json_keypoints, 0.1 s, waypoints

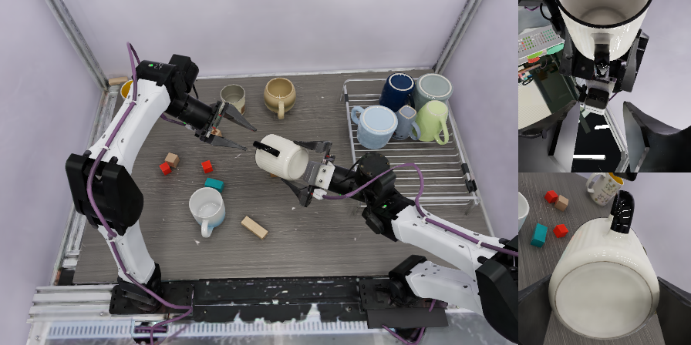R 254 -48 231, 41 91 -2, 72 -31 62, 86. L 279 54 297, -20 -81 -55, 79 -46 40, 42. Camera -178 0 942, 50 3 -87, -1 -100 -5
{"right": {"points": [205.0, -157.0, 233.4, 215.7, -31.1, 197.9, 292.5, -64.0, 263.7]}, "left": {"points": [302.9, 151.2, 363.6, 303.8, 39.7, 309.6, 255.0, 68.2, 285.0]}}

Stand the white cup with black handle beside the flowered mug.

{"right": {"points": [204.7, -157.2, 233.6, 231.8, -38.1, 210.2, 279.1, -58.9, 249.8]}, "left": {"points": [303.3, 150.8, 364.0, 303.8, 39.6, 309.5, 255.1, 68.4, 285.1]}}
